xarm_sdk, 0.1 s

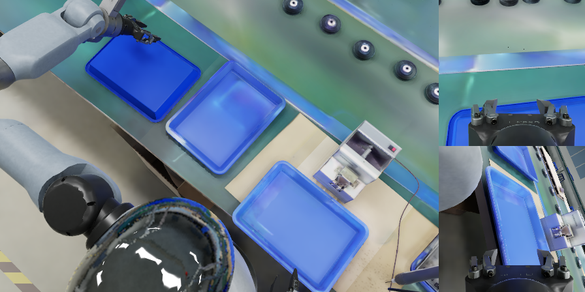R 164 -199 70, 83 31 -46, 53 -24 81, 67. L 485 588 78, 59 -6 -81, -10 -100 1, 68. Camera 80 -36 1093, 23 19 -95, 64 -77 0
right.set_servo_cartesian([163.5, -199.3, 70.4, 119.4, -21.6, 98.8])
right.set_gripper_position(549)
left.set_servo_cartesian([484.8, 587.5, 78.1, 179.5, -36.3, -5.3])
left.set_gripper_position(556)

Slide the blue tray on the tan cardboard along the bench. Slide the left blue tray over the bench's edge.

right.set_servo_cartesian([163.5, -191.1, 62.7, 118.5, -18.4, 101.1])
right.set_gripper_position(321)
left.set_servo_cartesian([488.1, 599.4, 73.4, 179.9, -33.8, -3.1])
left.set_gripper_position(460)
